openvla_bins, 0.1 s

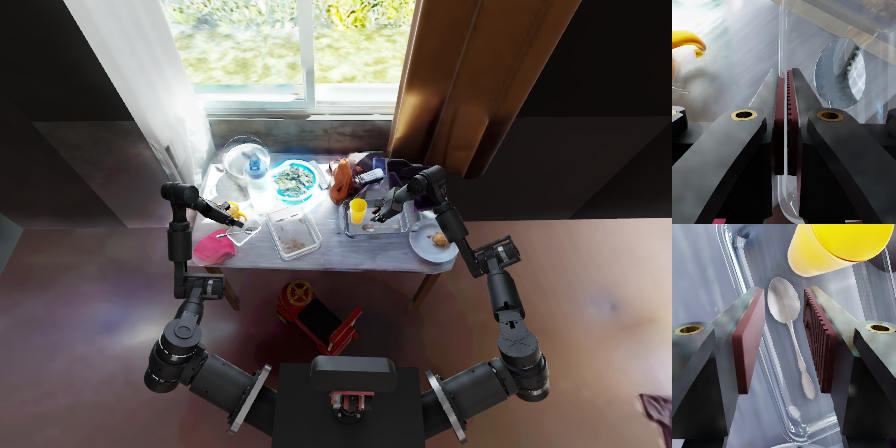R 160 -33 1462, -29 26 92, 23 -92 33, 24. L -388 1 1429, 36 28 89, 73 51 -46, 1. Camera 1381, 2 -53 -85

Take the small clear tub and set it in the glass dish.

114 128 117 121 129 147 77 128 128 128 128 128 128 0
